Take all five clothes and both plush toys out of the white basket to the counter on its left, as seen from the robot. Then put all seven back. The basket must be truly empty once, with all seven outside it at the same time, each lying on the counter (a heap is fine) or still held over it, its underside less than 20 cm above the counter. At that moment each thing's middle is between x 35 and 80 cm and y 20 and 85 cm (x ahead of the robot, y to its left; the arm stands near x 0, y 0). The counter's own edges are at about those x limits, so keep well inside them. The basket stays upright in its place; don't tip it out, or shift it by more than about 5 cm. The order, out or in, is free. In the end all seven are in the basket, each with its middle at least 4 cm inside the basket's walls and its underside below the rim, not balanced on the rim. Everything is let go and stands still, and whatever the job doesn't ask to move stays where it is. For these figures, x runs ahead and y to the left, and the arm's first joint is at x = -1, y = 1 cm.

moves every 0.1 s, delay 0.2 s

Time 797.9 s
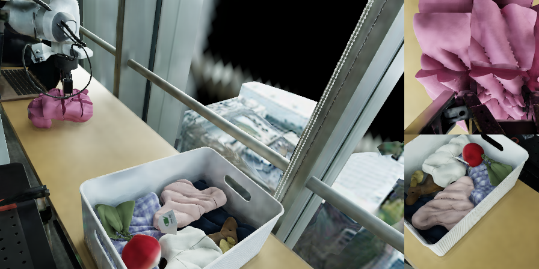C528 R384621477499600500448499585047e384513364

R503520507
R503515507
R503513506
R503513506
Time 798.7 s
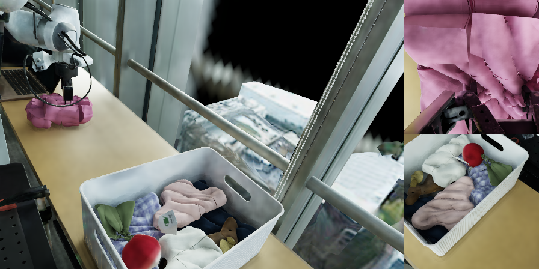C528 R384627477499600500448499585047e384517365

R504509505499503499540
R503507505500502499540
R503506504499502499533
R503506504499502499524
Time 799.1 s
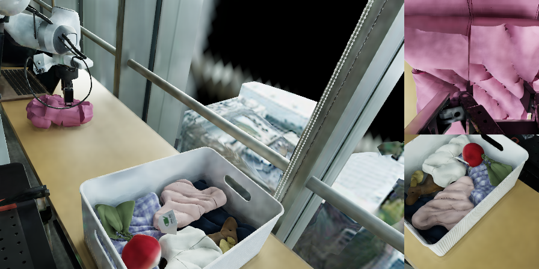C528 R384629478499600500448499586064e384519365

R503506503499502499514
R503505502499502499505
R502503501
hold
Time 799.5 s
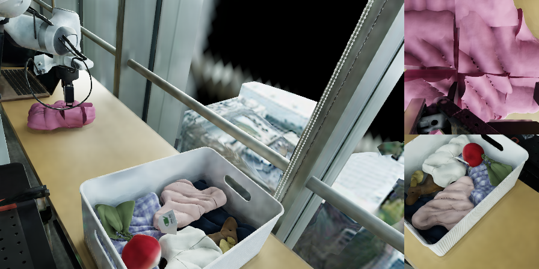C528 R385630478499600501449499586088e384521366

R501498500
R500497500
R500498500
hold
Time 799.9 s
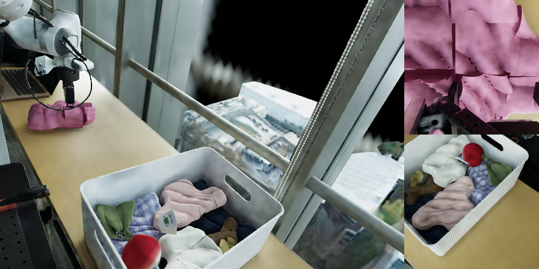C528 R385630479500600500450500586088e384522366

hold
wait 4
R502476496
R505452492
R511431483500501500500
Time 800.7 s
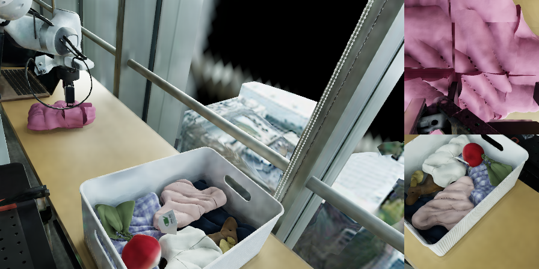C528 R385630479500600500450500586088e384520366

R515419471499502501500
R520421457498503502500
R523429447497503502500
R523446442497503503500
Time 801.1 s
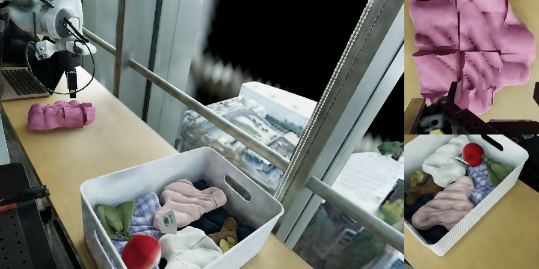C528 R390610479502600502451499587088e385509362

R520459441497502503500
R519473441497502504500
R518481442498501504500
R519488443499501505500
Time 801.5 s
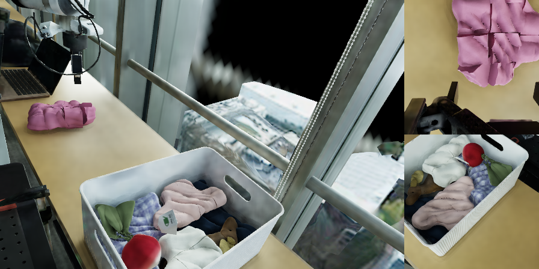C528 R399596467503600499455502589088e388493354

R519492444500501505500
R520494446502501504500
R520496447502501504500
R519496448502501504500
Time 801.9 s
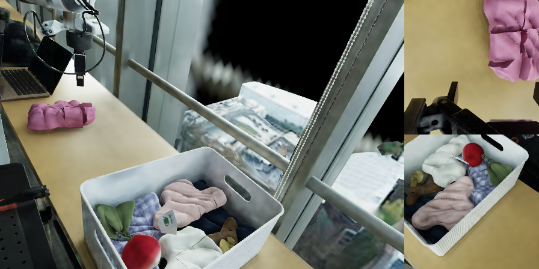C528 R408593454502600496458505590088e391483347

R519496448502501504500
R519496449503501504500
R519496449503501504500
R518496449503501504500
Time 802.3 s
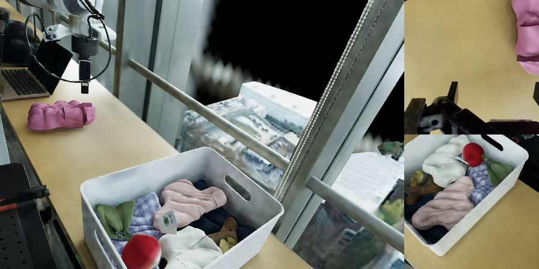C528 R417593442501600494460505592088e393477340

R518496450503502503500
R518497450503502503500
R518497451503501503500
R518497451504501503500
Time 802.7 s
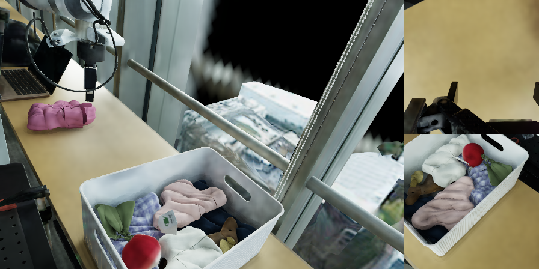C528 R426593430500600493463506593088e394472333

R518497452504501503500
R518497452504502503500
R518497452504502503500
R518497453504501503500
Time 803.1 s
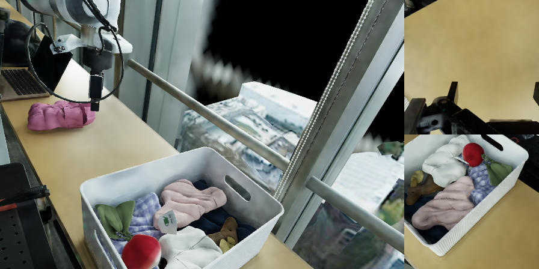C528 R435593418499600493466506594088e396468327

R517497453504501503500
R517498454503501502500
R517498454504502502500
R517498455504502502500
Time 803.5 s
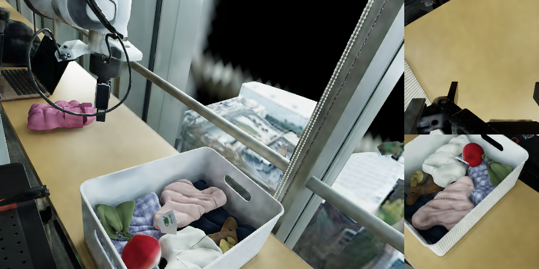C528 R444593406498600492469507595088e397465321

R518498455504501502500
R518498455504501502500
R518498456504501502500
R517499456504501502500
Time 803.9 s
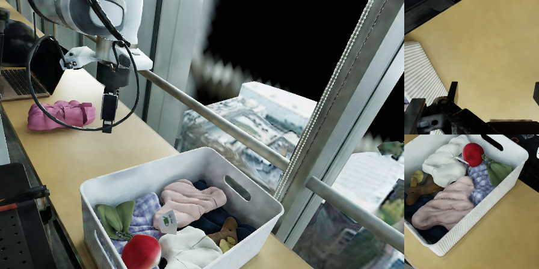C528 R453592394497600491471507596088e398463316

R517499457504502502500
R517499457504502502500
R517499457504502501500
R517499458504501501500
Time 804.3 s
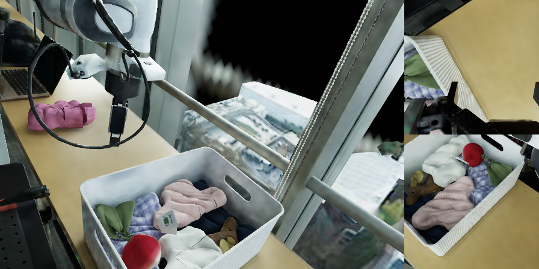C528 R462592382496599491475508596088e399462312

R517499458504501501500
R518499458504501501500
R518500458504501501500
R518500458504501501500
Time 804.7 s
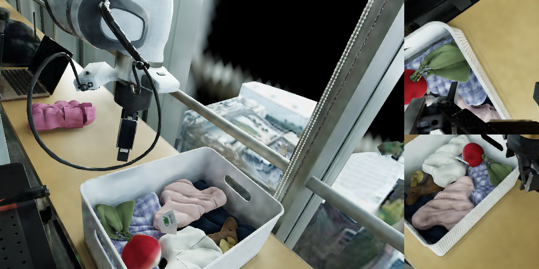C528 R471592370495599490478508597088e400461309

R518500459504501501500
R518500459504501500500
R518500460503501500500
R518500460503501501500
